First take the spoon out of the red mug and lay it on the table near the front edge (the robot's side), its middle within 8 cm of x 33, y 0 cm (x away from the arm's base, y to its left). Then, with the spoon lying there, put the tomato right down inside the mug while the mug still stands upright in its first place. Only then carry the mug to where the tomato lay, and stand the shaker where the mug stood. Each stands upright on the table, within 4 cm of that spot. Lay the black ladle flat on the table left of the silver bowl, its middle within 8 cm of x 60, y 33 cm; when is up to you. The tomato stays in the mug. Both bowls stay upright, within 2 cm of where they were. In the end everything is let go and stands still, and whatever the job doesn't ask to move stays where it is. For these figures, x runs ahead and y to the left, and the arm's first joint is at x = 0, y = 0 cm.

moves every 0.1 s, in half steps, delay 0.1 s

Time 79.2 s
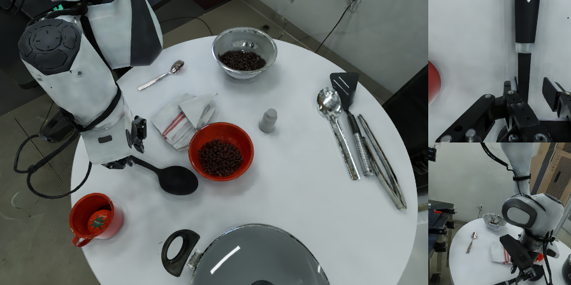C563 R451636310499600501543500590031e428483379

R505522491
R503522490
R503522490
R502522492
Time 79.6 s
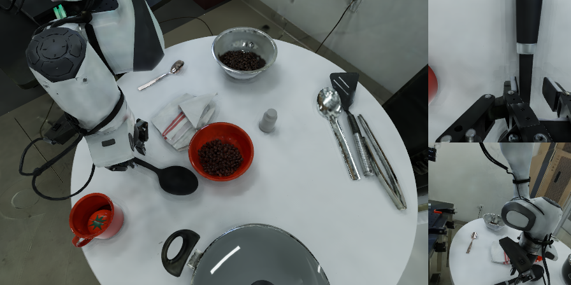C563 R452639310499600501543500590031e429485378

R502518492
R502512492
R502506492
R502504492
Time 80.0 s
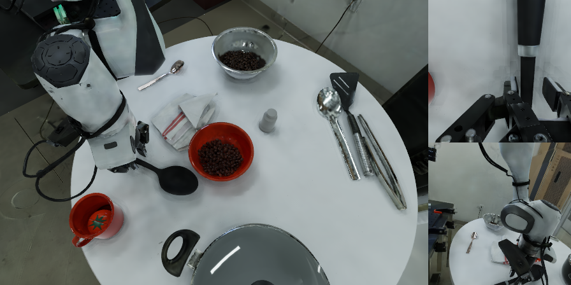C563 R451641310499600501543500590031e429487377

R502502492
R502502494
R501502496501500498469
R501502498500500500469
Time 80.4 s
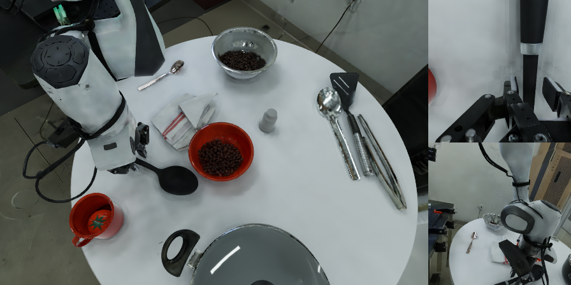C563 R452641309500600500543500590028e429487377

R500502500500500500472
R500500500500500500482
R499500502500500500485
R499500502500500500485
